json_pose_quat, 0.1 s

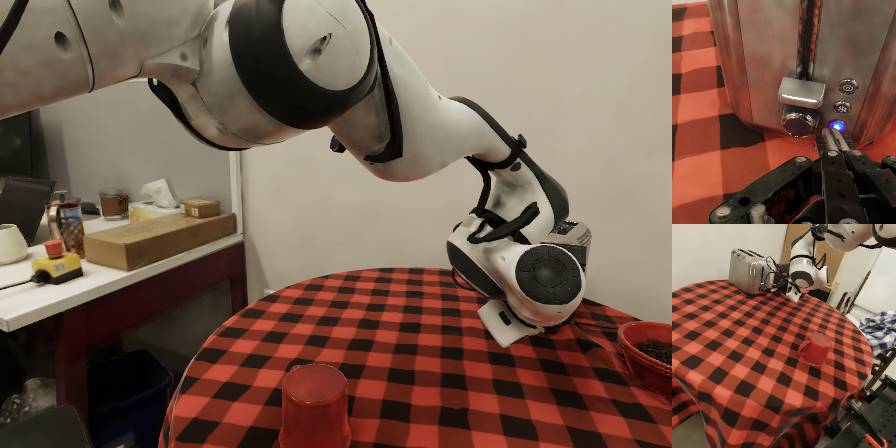R 867 -93 39, 80 27 -53, 32 -95 0, 0. Camera 129 -316 384, 68 70 -24, 72 -70 1
{"arm": {"position": [0.867, -0.093, 0.039], "rotation": [0.080, -0.864, -0.140, -0.477], "gripper": 0.000}}

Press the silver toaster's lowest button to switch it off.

{"arm": {"position": [0.872, -0.092, 0.040], "rotation": [0.079, -0.864, -0.141, -0.477]}}
